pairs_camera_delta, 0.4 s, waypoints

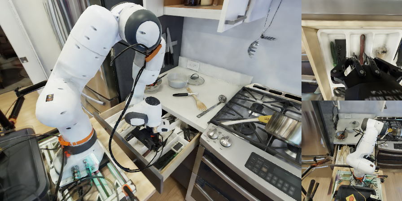R 13 279 873, 2 81 59, -70 -41 59, 31. Camera 632, -2 -81 -58

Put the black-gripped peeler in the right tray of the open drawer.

position x=+17 y=-127 z=-54 rotation rx=+1.0 ry=+7.6 rz=+6.2 grip=+15
